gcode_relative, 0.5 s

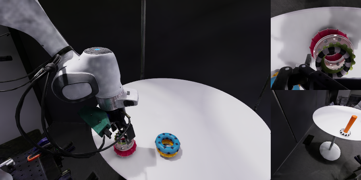R 416 -168 72, 12 -4 -99, 1 100 -3, 88. Camera 190 -492 494, 60 64 -48, 72 -69 -2

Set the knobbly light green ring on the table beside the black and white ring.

G91 G1 X0.6 Y0.3 Z0.3
